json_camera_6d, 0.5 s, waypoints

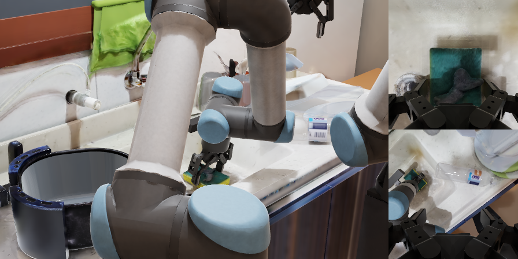R 263 -234 1340, -2 91 42, 100 0 5, 85. L 36 132 1506, -17 82 54, 72 -27 64, 85. Camera 636, 0 -92 -40
{"right": {"position": [0.263, -0.234, 1.340], "rotation": [-0.042, -0.418, 0.908, 0.999, 0.002, 0.047], "gripper": 0.085}, "left": {"position": [0.036, 0.132, 1.506], "rotation": [-0.675, -0.497, 0.545, 0.718, -0.272, 0.641], "gripper": 0.085}}

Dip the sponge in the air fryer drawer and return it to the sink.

{"right": {"position": [0.263, -0.234, 1.340], "rotation": [-0.042, -0.417, 0.908, 0.999, 0.002, 0.047], "gripper": 0.085}, "left": {"position": [0.035, 0.131, 1.508], "rotation": [-0.676, -0.499, 0.542, 0.718, -0.277, 0.639], "gripper": 0.044}}
